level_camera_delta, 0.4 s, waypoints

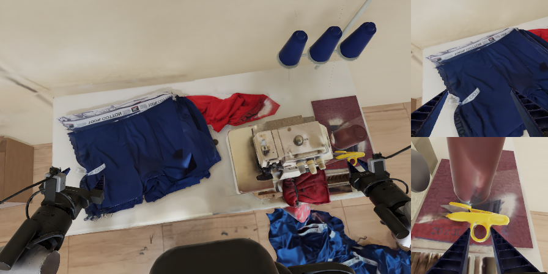R 540 957 169, -12 64 76, 97 -9 22, 34. L -356 788 105, 12 59 80, 99 2 -16, 103. Camera 978, 0 96 26, 100 0 0

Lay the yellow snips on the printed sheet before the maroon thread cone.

R500502501500500500481
